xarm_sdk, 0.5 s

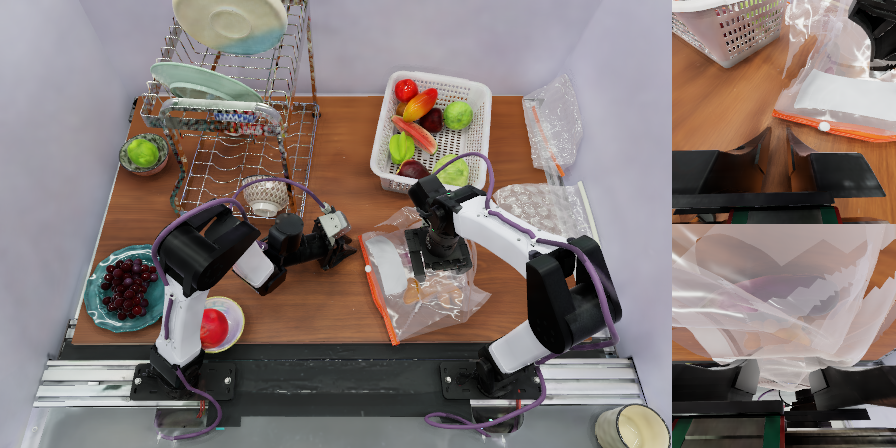R 206 -211 58, 6 -6 -100, 14 -99 6, 63. L 301 -28 19, 40 -87 -28, -91 -42 3, 22. Camera -171 13 954, 49 -1 -87, 0 -100 1
right.set_servo_cartesian([206.5, -210.8, 58.1, 176.3, -3.1, 8.0])
right.set_gripper_position(630)
left.set_servo_cartesian([301.0, -28.2, 18.7, 174.1, -73.8, -59.3])
left.set_gripper_position(222)

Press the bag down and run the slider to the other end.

right.set_servo_cartesian([208.6, -207.5, 52.9, 177.2, -3.3, 7.7])
right.set_gripper_position(628)
left.set_servo_cartesian([237.8, -39.3, 22.1, 178.3, -75.7, -72.2])
left.set_gripper_position(276)
